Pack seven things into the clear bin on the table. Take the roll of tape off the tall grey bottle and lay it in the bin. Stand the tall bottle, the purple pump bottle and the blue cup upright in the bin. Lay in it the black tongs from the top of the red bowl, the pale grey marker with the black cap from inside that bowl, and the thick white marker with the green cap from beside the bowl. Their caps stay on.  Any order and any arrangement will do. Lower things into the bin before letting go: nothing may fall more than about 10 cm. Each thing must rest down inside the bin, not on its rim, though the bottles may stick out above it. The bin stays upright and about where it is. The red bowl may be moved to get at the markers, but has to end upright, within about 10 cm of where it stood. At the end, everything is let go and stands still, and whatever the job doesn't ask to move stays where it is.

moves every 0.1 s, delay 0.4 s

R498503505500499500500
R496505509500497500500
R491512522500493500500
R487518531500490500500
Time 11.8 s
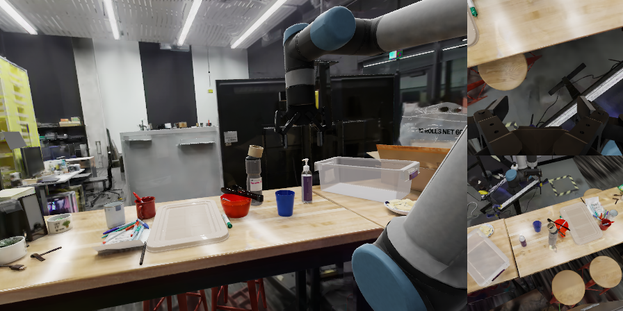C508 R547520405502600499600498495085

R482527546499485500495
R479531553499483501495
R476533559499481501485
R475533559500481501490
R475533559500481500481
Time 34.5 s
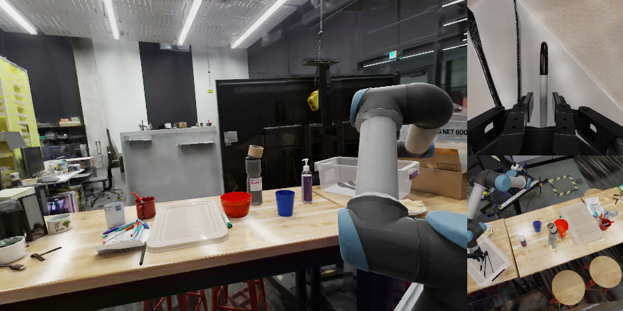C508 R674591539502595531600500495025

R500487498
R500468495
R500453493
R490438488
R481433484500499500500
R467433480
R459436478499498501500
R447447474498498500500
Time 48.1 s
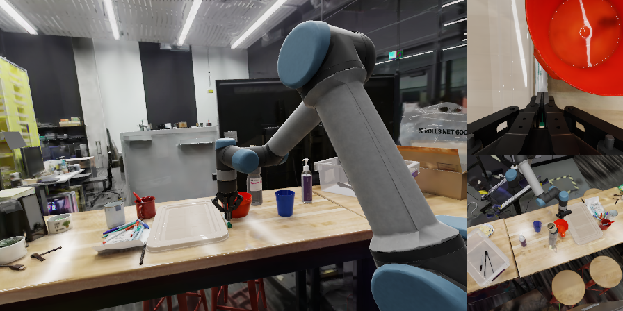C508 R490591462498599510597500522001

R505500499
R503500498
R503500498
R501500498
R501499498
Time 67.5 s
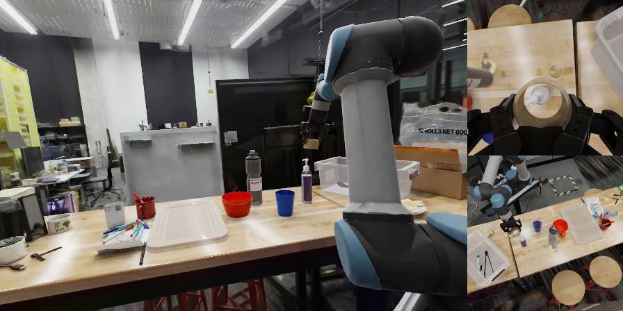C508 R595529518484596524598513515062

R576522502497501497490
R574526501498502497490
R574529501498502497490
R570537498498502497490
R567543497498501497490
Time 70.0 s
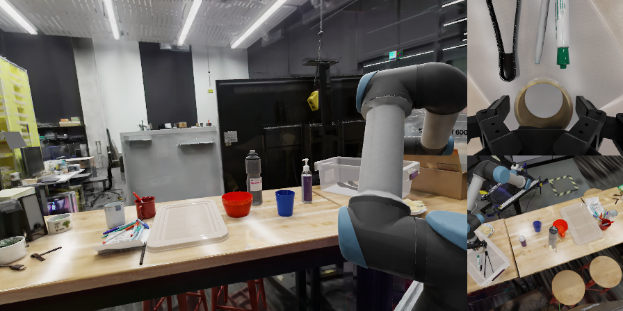C508 R677591514498598517600500508082

R500493499
R500486498
R500466497
R501449497
R500430495
R498422494
R484422491
R471427490
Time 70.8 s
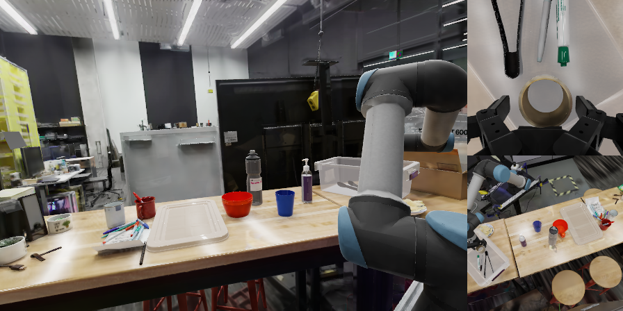C508 R676586513498599516600501508082

R451443488
R439454487500500499500
R428470484500500498494
R426479482500499498494
R424491481501499498485
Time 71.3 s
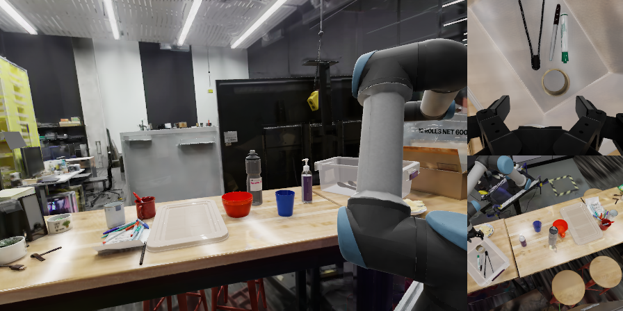C508 R669556509498599517600501508082

R424497481501499498490
R424503480501500498482
R425505479501499498490
R425508479501499498483
R426509480501499498491
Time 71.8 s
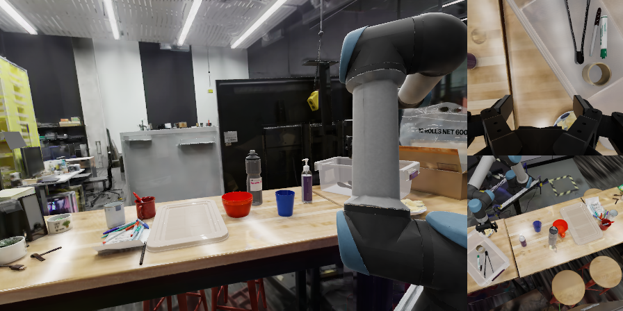C508 R638546502500599516600499509071

R426511480501499498483
R426512480501499499491
R426513479501499499486
R426513479501499498494
R426513479501499498491
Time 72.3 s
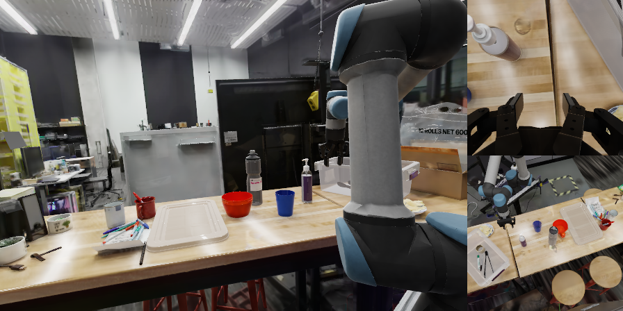C508 R604551493502599517599496510050

R426513479
R428514480501499499500
R429515480501499498500
R439513483
R449511485500499499500
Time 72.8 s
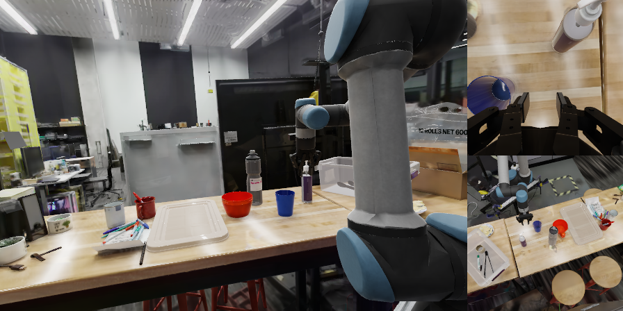C508 R571558484504598517599493512033

R467508490
R477505494
R490501498
R495499500
R499498501
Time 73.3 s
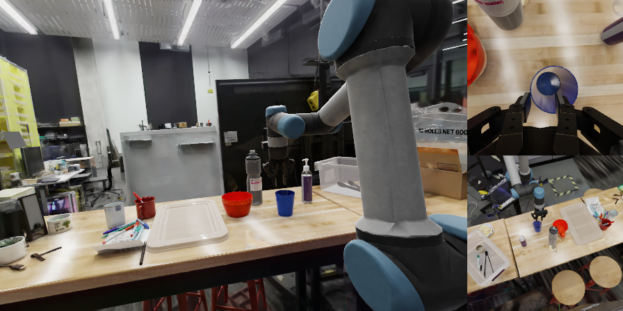C508 R543564477506598518599491513032

R499498501
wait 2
R500504502
R501509503
R502521505
R503529506
R503531506
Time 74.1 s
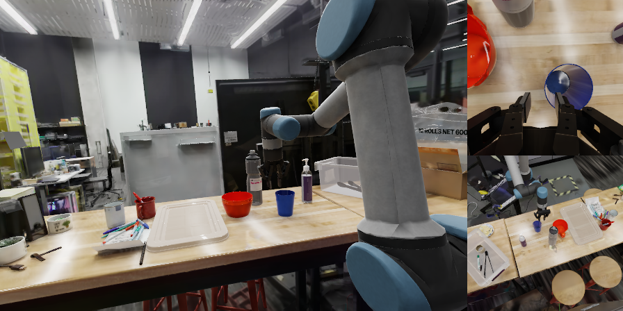C508 R539565476506598518599491514032

R504527505
R503520503
R503516502
R502508500500501499469
R502504500500501499469
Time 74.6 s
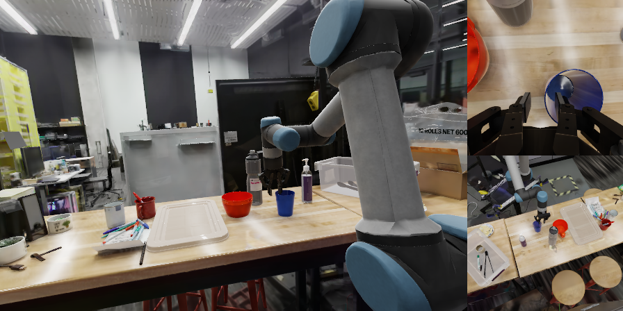C508 R539574478506598518599491514032

R501501499499500500469
R501501499499500500484
R501497499499500500495
R501494500500500500495
R500484500500500500495
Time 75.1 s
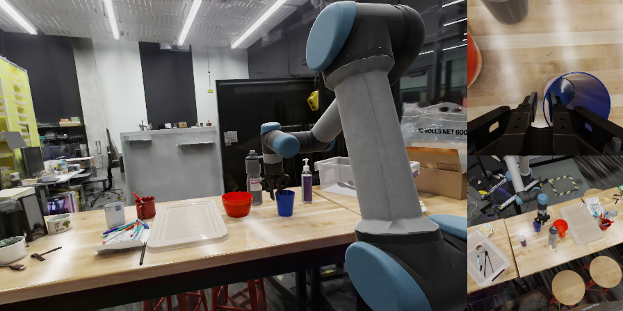C508 R540579479507598519599490513011

R500476500
R501471500
R501473500
R500480501
R500485501
